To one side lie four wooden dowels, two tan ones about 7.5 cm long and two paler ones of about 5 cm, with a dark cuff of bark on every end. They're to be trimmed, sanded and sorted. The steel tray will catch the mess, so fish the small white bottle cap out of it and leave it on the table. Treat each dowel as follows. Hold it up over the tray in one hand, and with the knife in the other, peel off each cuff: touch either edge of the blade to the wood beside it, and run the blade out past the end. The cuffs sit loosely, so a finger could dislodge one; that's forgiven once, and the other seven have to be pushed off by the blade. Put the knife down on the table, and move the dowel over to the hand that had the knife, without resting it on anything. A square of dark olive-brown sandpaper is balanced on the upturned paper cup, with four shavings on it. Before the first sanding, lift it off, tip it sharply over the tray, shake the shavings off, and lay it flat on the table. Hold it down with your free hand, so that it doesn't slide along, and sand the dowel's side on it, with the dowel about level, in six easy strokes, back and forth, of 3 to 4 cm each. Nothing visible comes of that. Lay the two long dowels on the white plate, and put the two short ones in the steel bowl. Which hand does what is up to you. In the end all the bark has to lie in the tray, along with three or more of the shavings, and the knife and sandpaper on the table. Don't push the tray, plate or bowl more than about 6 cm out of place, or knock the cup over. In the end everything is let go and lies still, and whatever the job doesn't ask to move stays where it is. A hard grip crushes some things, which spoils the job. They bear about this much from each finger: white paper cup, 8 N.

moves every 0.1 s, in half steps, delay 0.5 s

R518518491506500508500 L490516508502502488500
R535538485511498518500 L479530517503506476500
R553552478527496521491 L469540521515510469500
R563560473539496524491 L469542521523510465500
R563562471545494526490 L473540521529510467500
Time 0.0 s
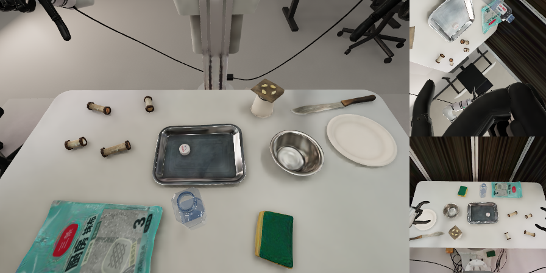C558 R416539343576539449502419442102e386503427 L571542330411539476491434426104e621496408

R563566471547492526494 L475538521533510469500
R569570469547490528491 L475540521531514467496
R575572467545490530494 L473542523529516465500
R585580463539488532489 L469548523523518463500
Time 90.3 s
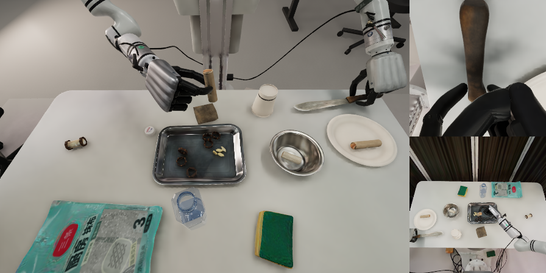C558 R498568326598488518515477404020e413518387 L617612354460592498515504401023e618502402

L496500498
hold
hold
hold
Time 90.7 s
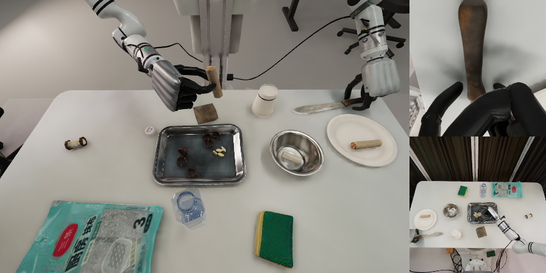C558 R499567328596477515511482402020e414521388 L617615355459591498517505402036e617506402

hold
L492478498
L488456496500500504500
L453448480491506518505
L419452467481510531505
L387458467480516539505
L379460467480518543500
L374460465480520543505
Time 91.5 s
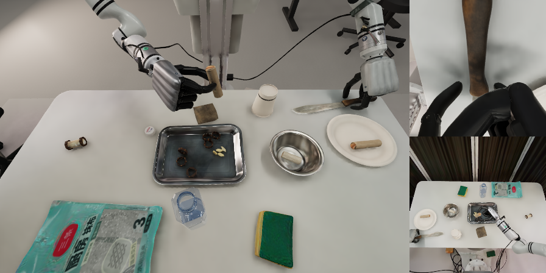C558 R499567328596477515511482402020e414521388 L614613355457590499516506402037e617504402

L376460465482520541500
L372460463486522541500
L368460461488522543500
L368460463492522542505
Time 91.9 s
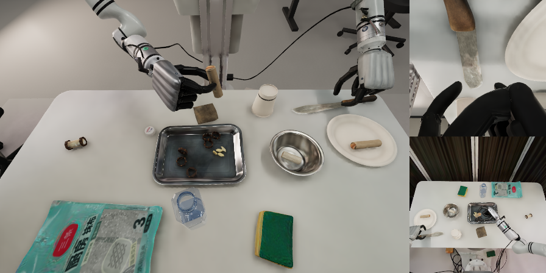C558 R499567328596477515511482402020e414521388 L596603348436577493508498400038e618502402

L368460465494522542505
L368458463498522542505
L366460463502522542500
L372462465504520540500
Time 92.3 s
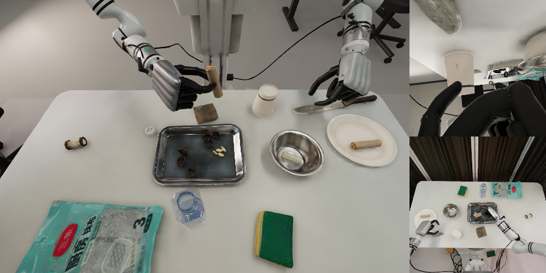C558 R499567328596477515511482402020e414521388 L570595341415552496497487401038e615508399

L381466471506518538500
L397472476505514532500
L409478480505512526500
L429482483505508522505
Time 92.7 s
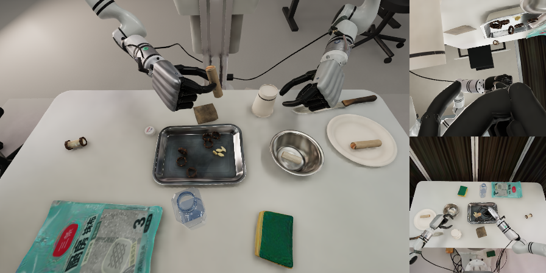C558 R499567328596477515511482402020e414521388 L544586333403522508488483402039e607515391

L441486488501508518505
L468494495500504510500
L486498501
hold
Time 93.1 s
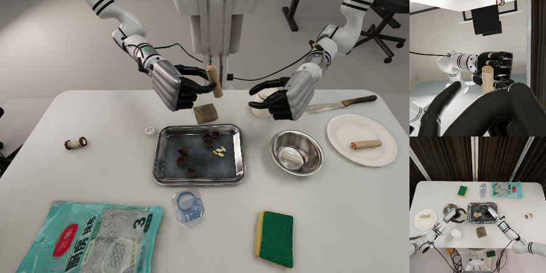C558 R499567328596477515511482402020e414521388 L522579326402495519482483403039e595522384

hold
hold
L488496502
L474492507498500498500
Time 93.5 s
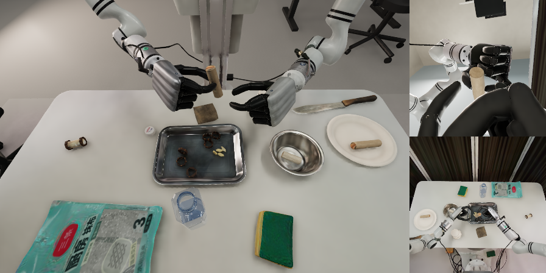C558 R499567328596477515511482402020e414521388 L512577324404484523480483403040e588526382

L466492511
L466492509
L472494507
L476496505
L488500502502500500460
L496500502502500500460
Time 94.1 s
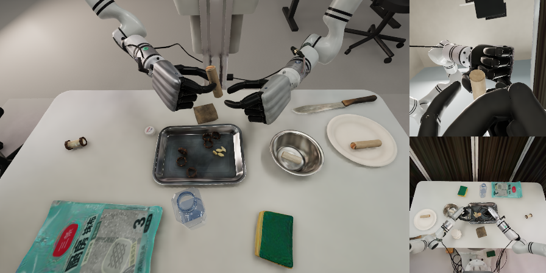C558 R499567328596477515511482402020e414521388 L509576325404486523480482404040e588526381

L500500500500500498484
L500500500500500498484
L500500500500500500484
R500500498502500502526
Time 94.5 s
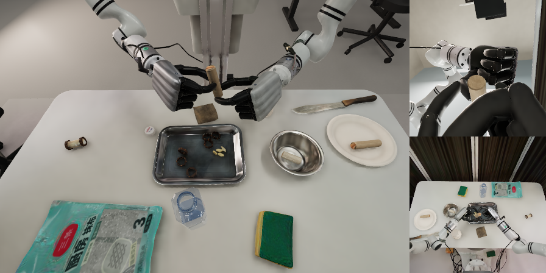C558 R499567328596477515511482402020e414521388 L504575327404486523480482404030e587526381

R500500498502500500526
R500500500500500500516
R500498500498500500505
hold
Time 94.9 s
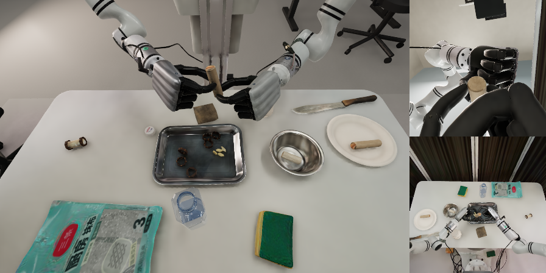C558 R499567328596477515511482402021e414521388 L503575327404486522480483404020e587525380

hold
hold
R476506497500500500509 L514508499498504496490
R454512494500500500509 L528514501494506492490
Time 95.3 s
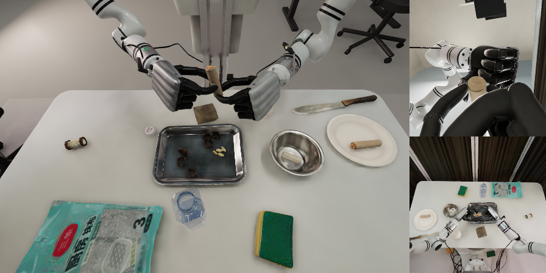C558 R499567328596478515511482402034e414520388 L503575327404486522480483404020e587525380

R446522498493496522511 L526526507485512483490
R454528510486490541509 L515534515479518477490
R467526513484486547509 L507538522477516473490
R477528517484484549508 L501540526477512471490
R481526517484482549509 L501540526479512471490
R479528517484482549508 L503538524481512471490
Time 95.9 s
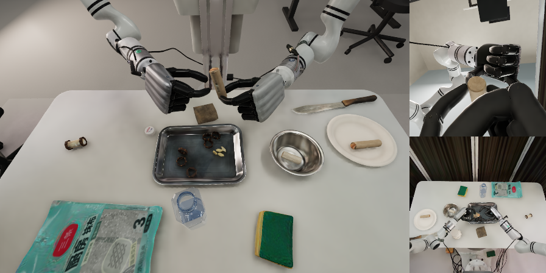C558 R494569328597480516512482402040e413519388 L506577327404491526476480405020e587525380

R479528519484482549509 L501538524481514471490
R479528519484482547508 L499536524483516471490
R479530519486480545509 L495536524483518471490
R479532521486478547508 L493534522483520471490
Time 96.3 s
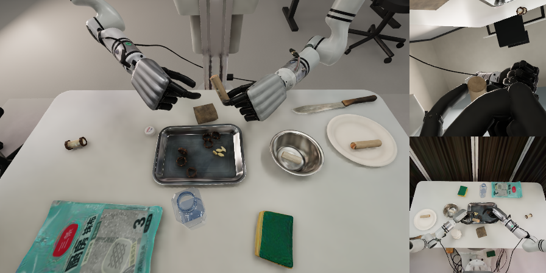C558 R487575331595516526529478407047e408509386 L508585331408516535461471412020e587525380

R479532523484476547510e504470494 L491532522483522471490
R481532523484476543509e506478494 L489530522485524473490
R481536527484476541511 L487528523485524475490
R481540531484476541509 L485526521485526475490
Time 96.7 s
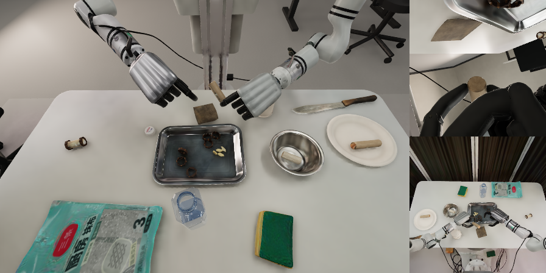C558 R483582335579551534549481415054e408499383 L508593336418541540446469422020e586523378

R481544535482474539511 L483526521485528475490
R485546537479470537509 L483526519483528475490
R490550542477470533513 L483526521485528477490
R492552546475470529511 L485524521485528477490
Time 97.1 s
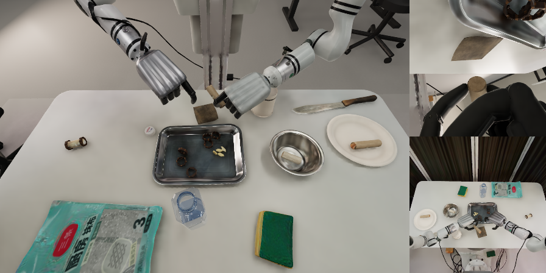C558 R479589341550578537569490428062e410493381 L506600341435561545429473435020e584519375

R494558548475472521512 L485528517485528481490
R496558544475476515509 L483532517489528482490
R505548528484486505506 L486532511494518488490
R517536513496496494500 L488526508498510496490e484522507
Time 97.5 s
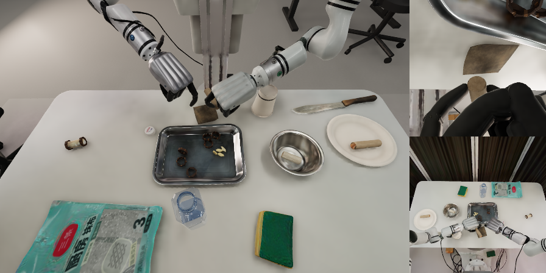C558 R474599348516594530584503445072e414494379 L503605345457577548414480454020e578515371

R512518500 L496516504
R504506504 L500506502
hold
hold
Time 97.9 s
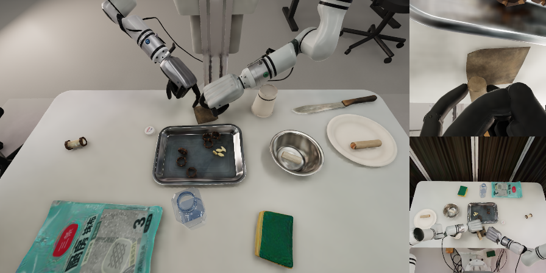C558 R473610356497599514592508462083e416505379 L500611348476586546405489472020e571514368

hold
R500504498 L500504500
R500506498 L500506500
R500506500 L500508502
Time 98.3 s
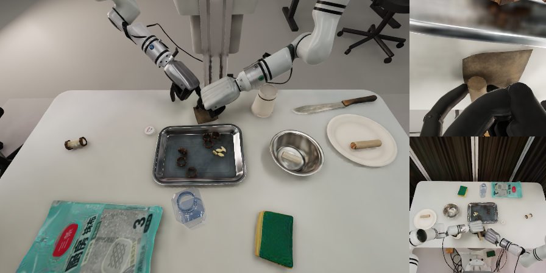C558 R475613357499599512593505462084e417511381 L499613349479586546404490475020e569516369

R500506502 L500506502
R500504502 L500504502
L500504502
hold
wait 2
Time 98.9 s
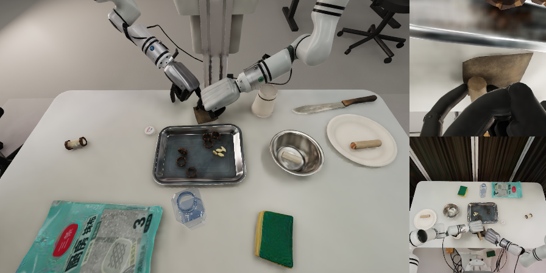C558 R475614357499599512593505462084e417511381 L499614348479586546404490475020e569517369

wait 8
L502502500
R500500502 L502500498
L507500486500494500490
L513500473500492500490
L517502463500488500490
L517502463500490498490
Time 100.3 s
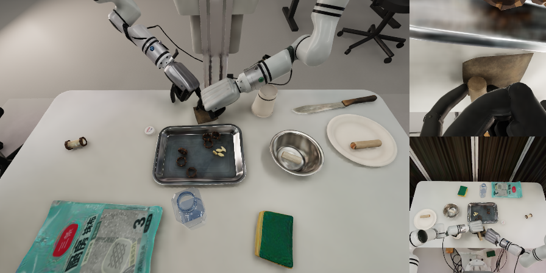C558 R475614357499599512593505462084e417512381 L499614348478586546404489475020e569517369

L515502469502490498490
L518502461498490498490
L509502484500496498490
L498502510502504500490
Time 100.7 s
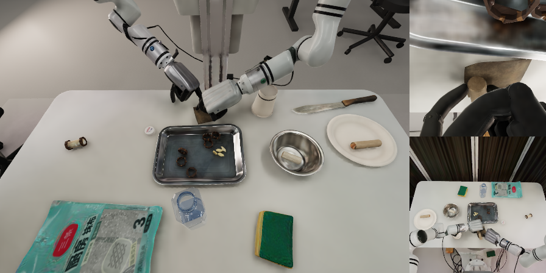C558 R475614357500599512592505462084e417512381 L500614345476586546405489472020e570517370

L489500526502508500490
L487502531500510500490
L485502535502510502490
L485502537504510502490
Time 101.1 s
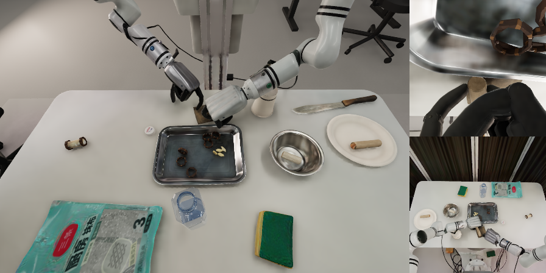C558 R475614357500599512592505462084e417512381 L503614340474585545407489466020e570518370

L484502541504510500490
L485502537502510500490
L496500510502504500490
L506500488502498500490
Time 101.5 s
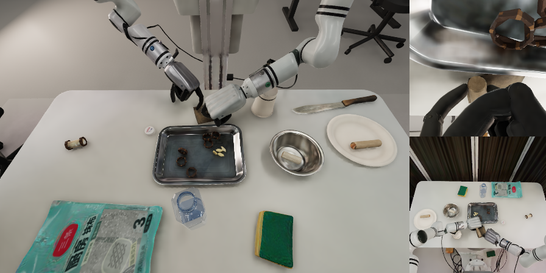C558 R475614357499599512593505462084e417512381 L502614342475586545406489469020e570518370

L509500480500494500490
L511500476500492500490
L511500474500492500490
L513502469500492500490
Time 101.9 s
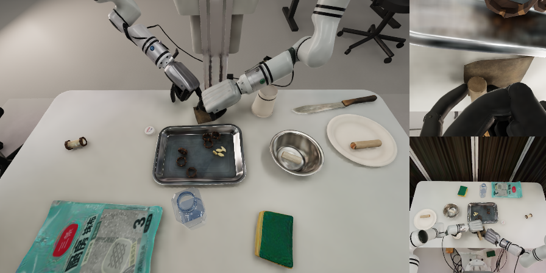C558 R475614357499599512593505462084e417512381 L500614347477585548404489474020e569518370

L511502476502492500490
L511502476500492500490
L506502492500498498490
L496502512500504500490
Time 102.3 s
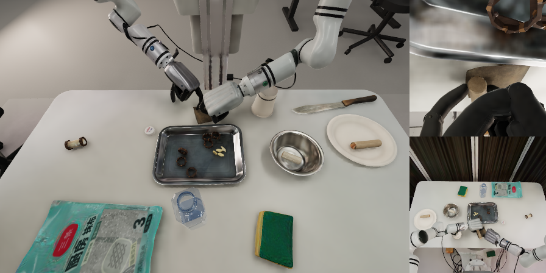C558 R475614357499599512593505462084e417512381 L501614344475584548405489470020e569518370

L493500524500508500490
L489500532502510500490
L487502533502510500490
L489502528502510500490
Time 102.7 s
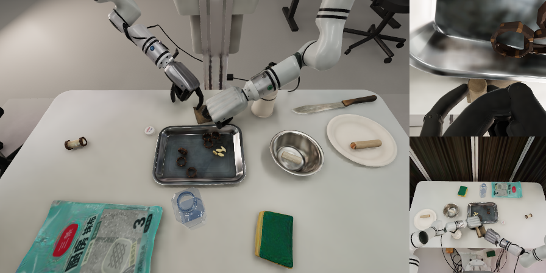C558 R475614357499599512593505462084e417512381 L503614340473584547407489466020e569519370

L487500531502510500490
L485500535502510500490
L496500512502502500490
L505500484502496500490
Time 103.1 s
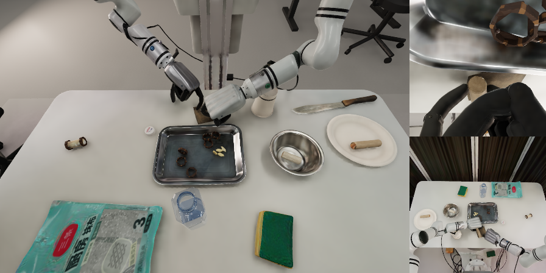C558 R475614357499599512593505462084e417512381 L501614343475584548405489469020e569519370

L511500472500492500490
L511500476498494500490
L511500478500492500490
L513500471500492500490
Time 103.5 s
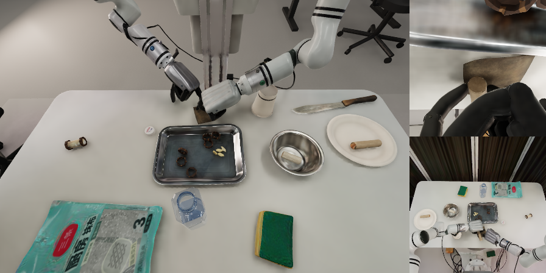C558 R475614357499599512593505462084e417512381 L499614348477583551404489474020e568518370

L513500471502492500490
L513502473500492500490
L502502498500500500490
L495500516502504500490
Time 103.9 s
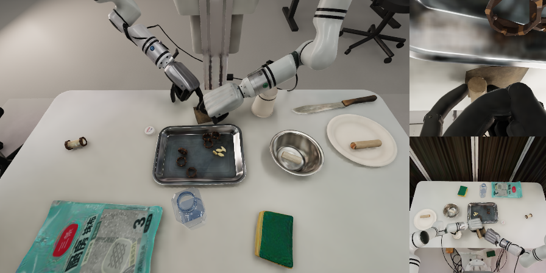C558 R475614357499599512593505462084e417512381 L501614344475583550405489470020e568519370

L491500524502508500490
L489500528502508500490
L487500529500510500490
L487500531502510500490
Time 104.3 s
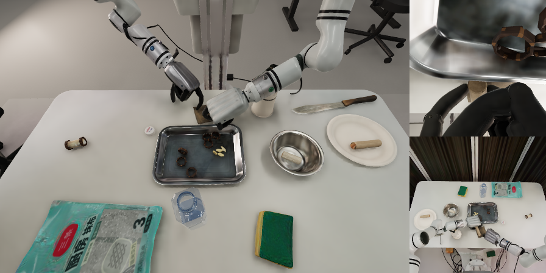C558 R475614357499599512593505462084e417512381 L503614339472582549407489466020e568520371

L487500529502510500490
L487500529502508500490
L491500518
L496500506
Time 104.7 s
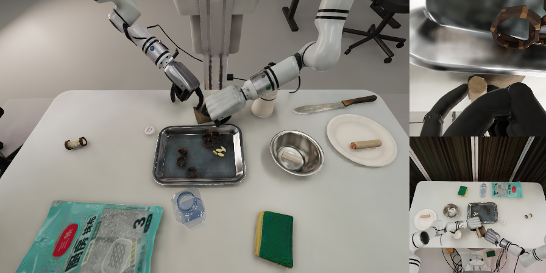C558 R475614357499599512593505462084e417512381 L502614343474582551405490469020e568520370

hold
hold
R498486498 L508478500500498500490
R496472498 L516456497500496500490
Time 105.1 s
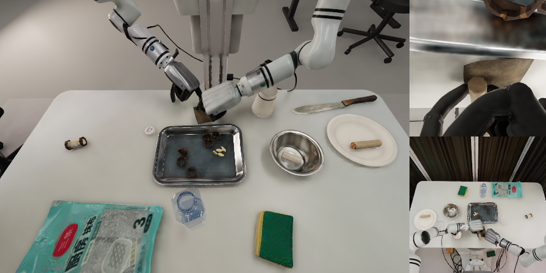C558 R475614357499599512593505462084e417512381 L499614348477582553404490474020e567519370

R473470483498508498500 L549434482500482500490
R453474470496516498500 L581424473498470498490
R430482463494522500493 L607418470502462496490
R420486461494526500493 L615412467502460494490
R410486456494528500491 L627426465500458494490
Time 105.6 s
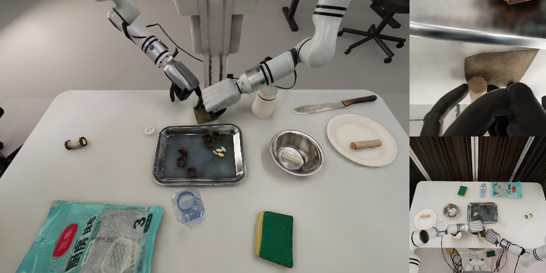C558 R474613358499599513593506463084e416510381 L500612350477581554404490474020e570515369

R408486454494530500493 L633438467500456496490
R408486454494528500492 L641464466502458496490
R410486456494528500494 L643480466500460496490
R410484454492528500491 L647494468500460494490
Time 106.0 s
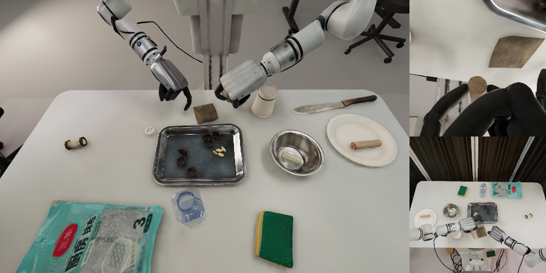C558 R463610353499599512588506452084e411506383 L515597347469582548410492457020e585499369

R412484456492528498494 L645496470500460496490
R410484454494528500492 L645498470500460496490
R410486454494528500494 L643502472500460494490
R410486454492528500491 L641516472500460494490
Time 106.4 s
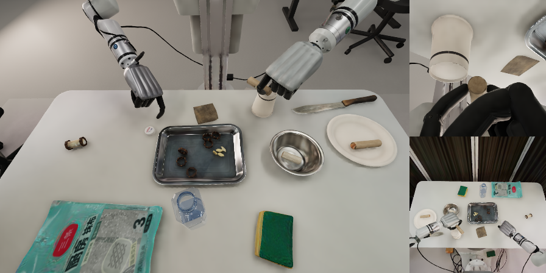C558 R444609345500600510576506436073e406504387 L541587341459582539426495433020e600486377

R410486458494528502494 L637530474500460496490
R416486459494526500492 L625552479500462496490
R420486459494524500495 L615568481502462496490
R429490467496522500494 L596572486502466498490
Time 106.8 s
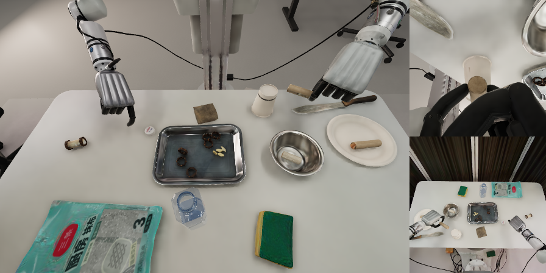C558 R425607336501600507562504421061e402502390 L570587335452584527447497415020e608484384

R439488468496520500500 L584568487502470498490
R447490472496516500495 L562562491502476498490
R455490476494514500500 L546556494500480498490
R465494481496512500500 L520548497500484500490
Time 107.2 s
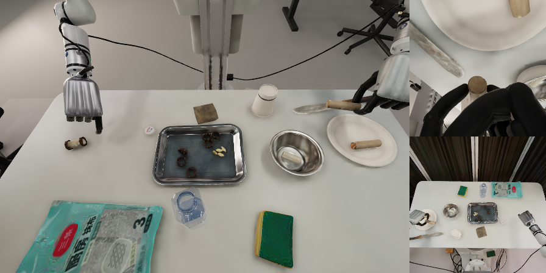C558 R407605328501600503545503411049e401501391 L597594329450586513473499404020e612491389

R471494483496510500500 L506540502502488500490
R487494486 L498522502500494502523
R500496492 L502508500500498500523
R504498496 L500504502500500500517
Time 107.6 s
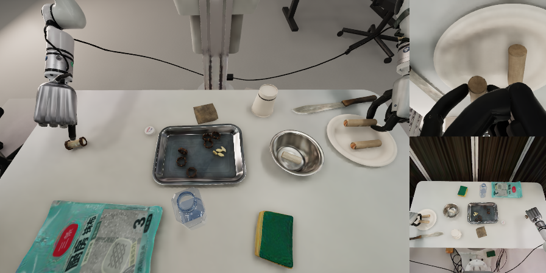C558 R394604323501600502533501405042e400502392 L613607326450587504492500400020e612504391

R504494496 L500500500500500500505
R504496496
R504494496
R502496496
